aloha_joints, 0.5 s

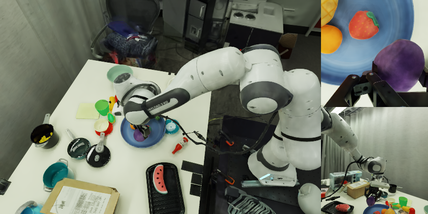R joints 1 29 -1 -101 9 120 -63, 609 29 109, -19 12 -97, -83 51 22, 59. Camera 403 452 975, 15 -57 -81, -97 -25 0
[0.026, 0.506, -0.025, -1.759, 0.156, 2.088, -1.100, 0.67]

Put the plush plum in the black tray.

[0.099, 0.326, 0.023, -1.967, 0.113, 2.157, -1.060, 0.22]
